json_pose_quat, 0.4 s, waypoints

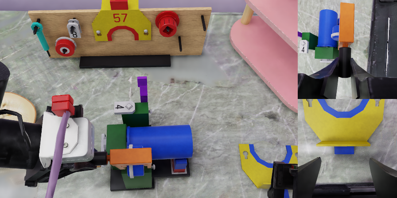R 148 -316 62, 58 -2 -81, -3 -100 0, 86. L 147 85 287, 11 -82 -57, -99 -6 -10, 20. Camera 5 -10 706, 51 1 -86, 1 -100 -1
{"right": {"position": [0.148, -0.316, 0.062], "rotation": [0.007, 0.952, -0.015, 0.305], "gripper": 0.086}, "left": {"position": [0.147, 0.085, 0.287], "rotation": [0.285, 0.628, -0.624, 0.368], "gripper": 0.020}}

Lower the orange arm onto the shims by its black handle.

{"right": {"gripper": 0.087}, "left": {"position": [0.218, 0.085, 0.289], "rotation": [0.310, 0.619, -0.626, 0.360], "gripper": 0.007}}
